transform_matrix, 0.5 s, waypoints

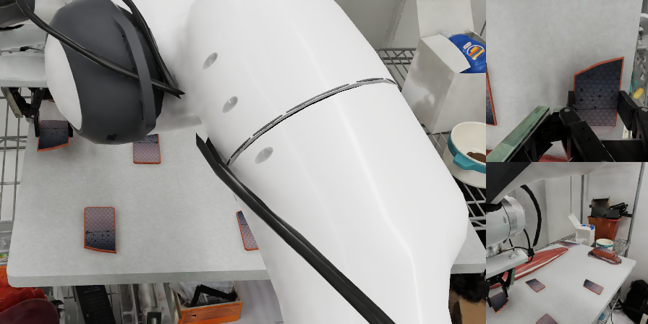R 725 286 71, 1 0 -100, -2 100 0, 46. Camera -126 180 744, 74 -18 -64, -13 -98 13
matrix: -1.000 -0.024 0.013 0.725 -0.024 1.000 0.001 0.286 -0.013 0.001 -1.000 0.071; gripper: 0.046

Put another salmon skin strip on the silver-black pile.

matrix: -1.000 -0.012 -0.003 0.683 -0.012 1.000 -0.009 0.082 0.003 -0.009 -1.000 0.112; gripper: 0.005
